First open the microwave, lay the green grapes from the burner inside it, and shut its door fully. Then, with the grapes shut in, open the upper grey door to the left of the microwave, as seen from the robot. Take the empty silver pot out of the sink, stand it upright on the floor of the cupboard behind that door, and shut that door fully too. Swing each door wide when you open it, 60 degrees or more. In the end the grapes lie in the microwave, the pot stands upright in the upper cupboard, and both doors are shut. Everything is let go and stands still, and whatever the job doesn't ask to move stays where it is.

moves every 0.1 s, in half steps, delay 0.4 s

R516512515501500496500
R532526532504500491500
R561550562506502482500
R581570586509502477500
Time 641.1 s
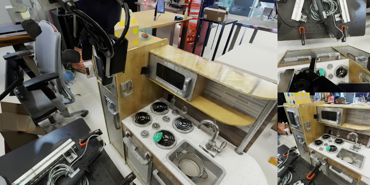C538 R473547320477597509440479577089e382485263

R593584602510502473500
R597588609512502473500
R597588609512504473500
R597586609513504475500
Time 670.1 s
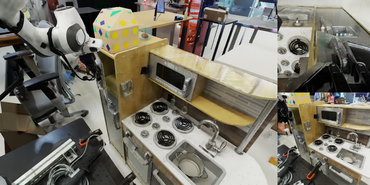C538 R444612421515597520433495574024e411487312

R468434458481488508500
R478400456477486509500
R504394429491492506493
R527404404506498501493
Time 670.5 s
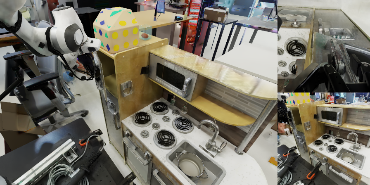C538 R440612421514597520431495572038e411487311

R561434380517506494485
R584458364524510490490
R604480398521510491480
R615492437515508493488
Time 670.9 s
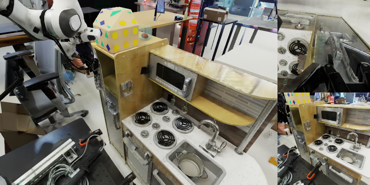C538 R440600419510598515427497568034e408485305

R604502487507506496480
R587508523504502499489
R529514557502500502491
R480518576503500505500
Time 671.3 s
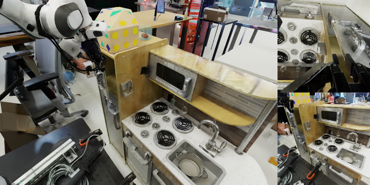C538 R456592408516596524429495570016e405482294

R437518584504500507500
R411516586504502509500
R388512568499502513500
R378510548493504516500
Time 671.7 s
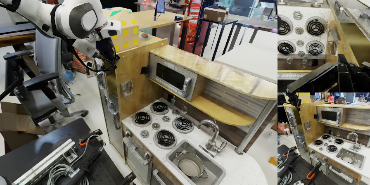C538 R469591410519595526430495571000e408482297

R361508521482504520500
R351506501475504524500
R341504497468504524500
R338504498466504524500
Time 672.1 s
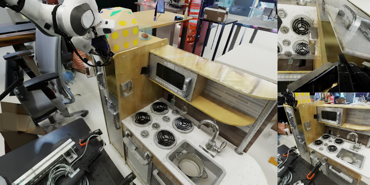C538 R458592424515595528428491568000e410484304

R341506513473504518500
R344508527481504515500
R361510540488506511500
R377512544492508508500
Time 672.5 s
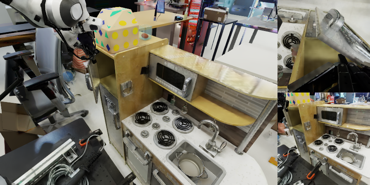C538 R438592427506598517427493568000e409485308

R409510535493508506500
R438510524493508504500
R465508508492506502500
R482508494494506499500
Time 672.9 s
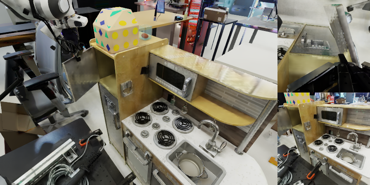C538 R417592433500600510427493568000e407487314

R489506486493506497500
R490504482495506497500
R489504480495506497500
R489504480495506497500
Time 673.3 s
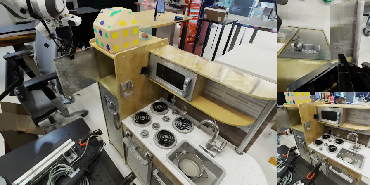C538 R408592439497600509427492568000e407490319

R492504481495504497500
R495502485
R499500488
R504500491
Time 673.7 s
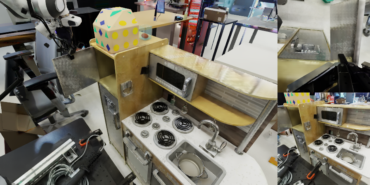C538 R407593439497600508428492569000e407490320

R506498492
R506498492
R505498493
R503498495
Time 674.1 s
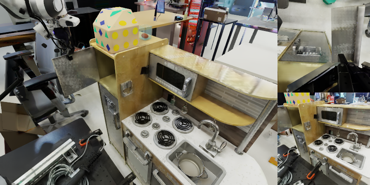C538 R406593438498600506429494570000e407490320

hold
hold
hold
hold
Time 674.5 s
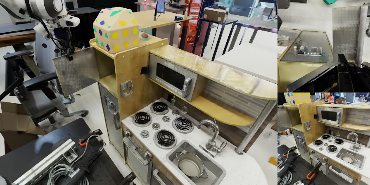C538 R406593437498600506429495570000e407490319

hold
R523500491
R546500477500496500500
R592500453502490500500
R626498432502486500500
R645498418503486497500
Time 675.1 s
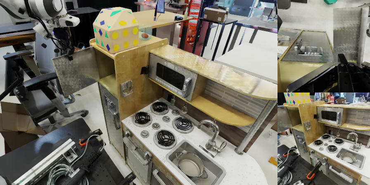C538 R407593437499600506429495570000e407489318

R648498411506488499500
R636504404507492496500
R625510400508496492500
R615518392511502487514
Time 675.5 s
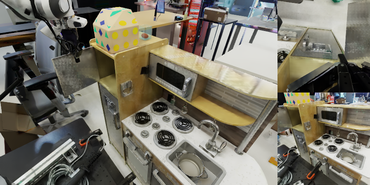C538 R421593430501600505427498568000e408488315

R612524386514506480507
R611528376515510474509
R610532370516514470500
R610534370516518470509
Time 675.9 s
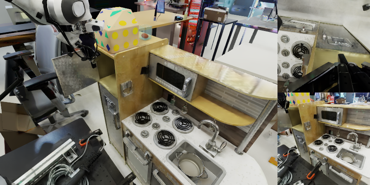C538 R444594416505600506425500567001e409485306

R609536373516520470505
R610542381513522477507
R614548388510524481500
R618556397508524488505
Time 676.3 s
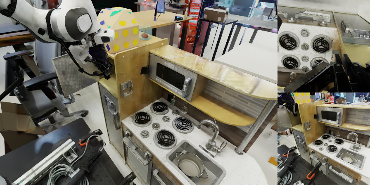C538 R463600399518598511429505571012e407482296

R624562406504526491500
R629572417502526498500
R633582425500526500500
R638586430500526502500
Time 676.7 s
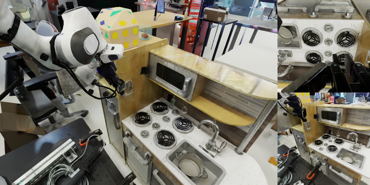C538 R480607379532594513438510578019e408481291

R645588434498526502500
R651590435498526500505
R653592434498526500505
R654598436500524500506
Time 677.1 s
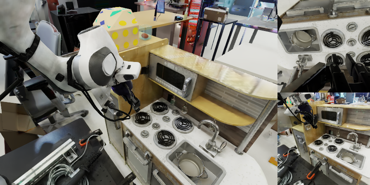C538 R497616362535593508450512586021e415483293

R652602437500524500500
R647614444502522500500
R641624452506522499500
R634640466510522498500
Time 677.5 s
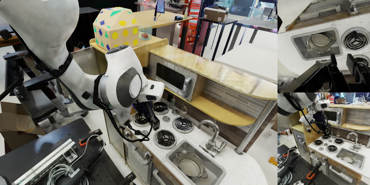C538 R516627349535594501462513591027e429488299

R628652475514522497500
R622666485518520496500
R617676490519520494500
R609670494519518494500
